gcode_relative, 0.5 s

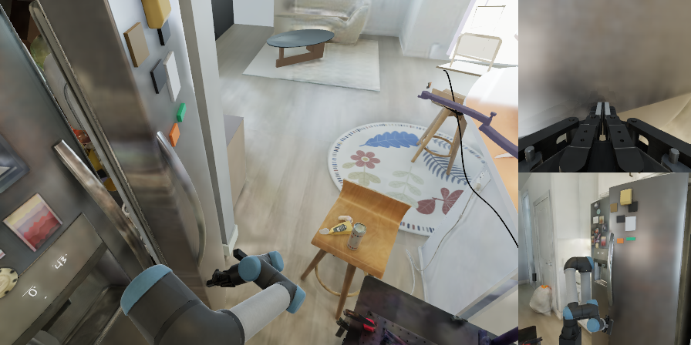R 326 10 731, 26 83 -50, -15 -48 -86, 1. Camera -199 1 1797, 68 -25 -69, -34 -94 0

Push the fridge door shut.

G91 G1 X5.8 Y27.6 Z-0.1 A-0.1 B0.0 C0.8 S0.4
